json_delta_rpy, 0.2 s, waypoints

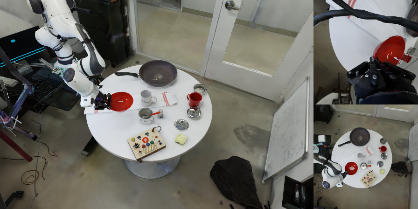R 539 -298 172, 28 29 -91, 49 78 40, 4. Camera 1063 -893 1061, -23 61 -76, 94 35 0

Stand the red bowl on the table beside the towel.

{"arm": {"position": {"x": -31.2, "y": -13.6, "z": -23.1}, "rotation": {"roll": 0.5, "pitch": -0.7, "yaw": 1.9}, "grip": 0.00}}
